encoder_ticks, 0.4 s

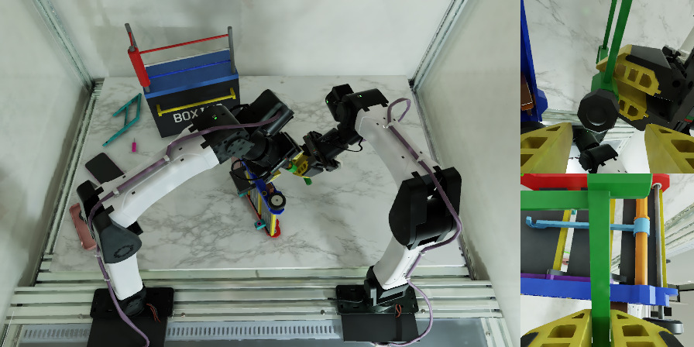R joints 17 99 89 -80 -47 82, 267 -102 208, -20 70 -69, -93 -36 -9, 10. L joints -54 104 113 -66 4 -88, 243 -71 275, 24 -50 -84, 45 -71 55, 47. Camera -170 -5 946, 50 -1 -87, -1 -100 1
2241,3177,3060,1134,1519,2983,10,1429,3228,3337,1295,2098,1048,47

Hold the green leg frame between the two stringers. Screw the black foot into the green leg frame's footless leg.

2241,3175,3058,1135,1518,2983,0,1424,3256,3359,1273,2066,1065,48
